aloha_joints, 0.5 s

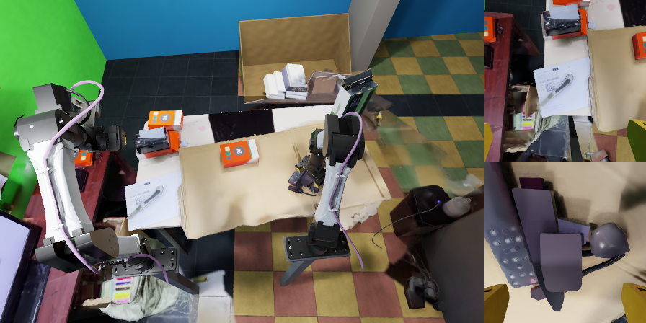R joints -13 128 59 -24 -1 41, 311 -343 81, -4 4 -100, -80 -60 1, 76. L joints 13 76 98 -84 5 11, 269 330 511, 48 3 -88, 2 -100 -2, 93. Camera -195 -36 1136, 50 -3 -86, -9 -100 -2
[0.236, 1.326, 1.719, -1.467, 0.087, 0.196, 1.00, -0.219, 2.227, 1.037, -0.424, -0.026, 0.708, 0.82]

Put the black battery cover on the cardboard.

[0.236, 1.326, 1.719, -1.467, 0.087, 0.196, 1.00, -0.209, 2.287, 1.019, -0.316, -0.005, 0.710, 0.81]
